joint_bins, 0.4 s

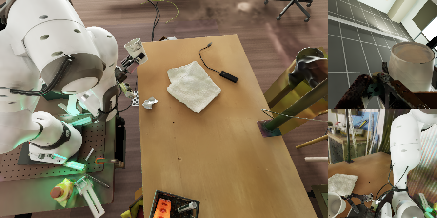R joints -6 37 37 -166 161 58 120, 363 328 140, 77 53 35, -31 80 -51, 59. Camera 432 -267 724, 3 47 -88, 100 -6 0

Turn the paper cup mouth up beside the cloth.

64 157 159 131 125 179 169 172
